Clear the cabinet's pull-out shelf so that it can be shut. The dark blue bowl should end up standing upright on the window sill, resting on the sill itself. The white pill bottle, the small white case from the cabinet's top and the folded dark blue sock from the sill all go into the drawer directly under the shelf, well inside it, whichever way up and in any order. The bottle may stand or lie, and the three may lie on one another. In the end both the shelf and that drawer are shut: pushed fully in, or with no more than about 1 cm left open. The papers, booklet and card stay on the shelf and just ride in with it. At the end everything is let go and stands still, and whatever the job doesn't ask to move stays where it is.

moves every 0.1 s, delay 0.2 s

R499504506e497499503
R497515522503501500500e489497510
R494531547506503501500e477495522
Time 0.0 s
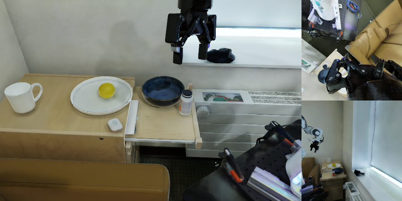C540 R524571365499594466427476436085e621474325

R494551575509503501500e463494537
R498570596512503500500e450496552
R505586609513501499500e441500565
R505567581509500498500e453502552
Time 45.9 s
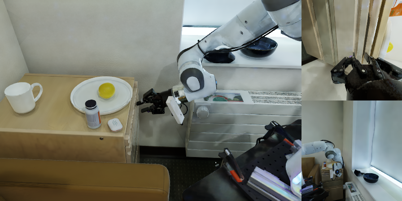C540 R486676448410543504458409502040e603555418

R493500500
R495500500
R495500500
R495499500
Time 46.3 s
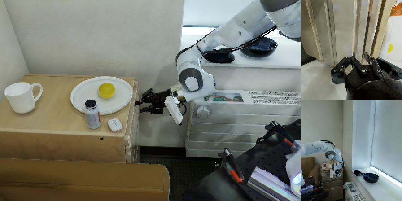C540 R485676448410543504457410502040e602555418

R495499500
R495499500
R495499500
R502500499
R510500498
R515507498
R520513498
R518522498
R514526497
R506526497
R500525498501498503500
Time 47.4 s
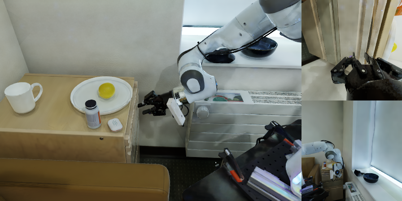C540 R489681448411544505456410503040e602557418

R495519498501497502500
R492512499501497502500e485509497
R490506500501497502500
R490502501501498502500
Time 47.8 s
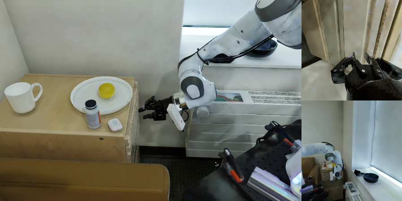C540 R488687448410544505456410503040e600562417

R491501501
R493501501
R497501501e490498498
R496501501e489498498
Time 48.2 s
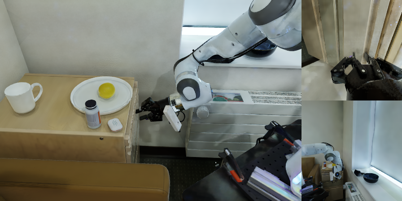C540 R484688448410544504456410500040e596563416

R495502502
R494501502
R492501501
R492501501
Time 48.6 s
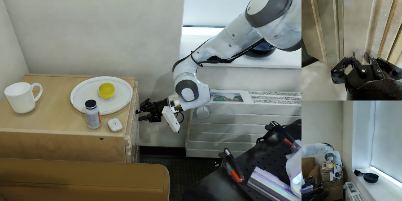C540 R483689448410543504457410501040e594564416

R492501501
R492501501
R492501501
R492501501
R492501501
R492501501
R492501501
R494503501
R496505501
R497508501
R499510501
R501512501e487504496
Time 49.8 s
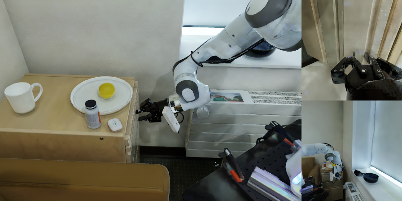C540 R483689448410543504457410501040e594564416

R503514501e487504496
R505516501
R507518501
R509520501499500497500
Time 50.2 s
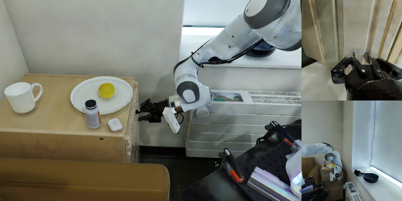C540 R483689448408540504460408501040e593564416

R510522501499500497500
R512524501499500496500
R514526500499500496500e487506496
R517527500499500496500e488506496
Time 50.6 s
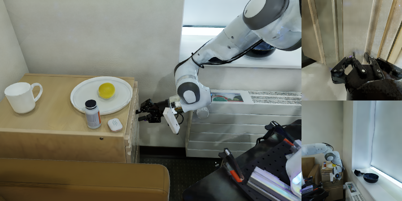C540 R483689448408539504461408501040e593564415

R519528500499500495500
R522529500499500494500
R525530500498500493500
R528530500498500493500
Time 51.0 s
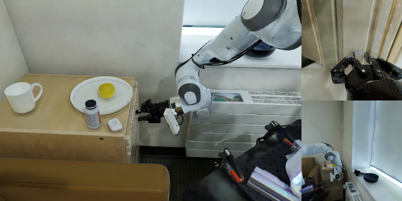C540 R483689448407537504463407500040e591564415

R531531500498500493500
R535531500499500493500
R539532499499500493500e499501500
R549532499499500492500e504498501
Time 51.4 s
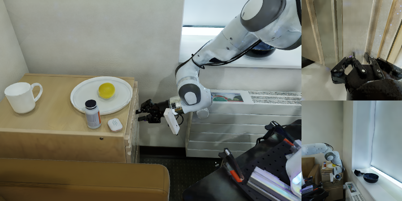C540 R483689448407536503464407500040e591564415

R558532499498501492500
R571532498498501491500
R567532498498501490500
R576532498498501490500
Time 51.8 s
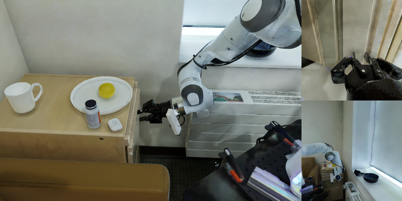C540 R485689448406534503466406500040e592564415

R567532498499501490500
R561532499499501490500
R568532498500501490500
R576532498500500490500
